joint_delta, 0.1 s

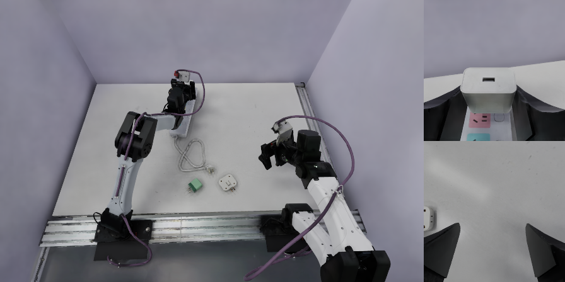R joints 0 47 32 -25 -24 -18, 249 -249 135, 71 40 -59, 49 -87 0, 87. L joints -22 142 94 48 -11 0, 638 78 107, 98 -20 0, -20 -98 1, 54. Camera -122 -1 857, 51 -3 -86, -4 -100 2

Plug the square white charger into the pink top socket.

R500500500500500500501 L499510502499499501459
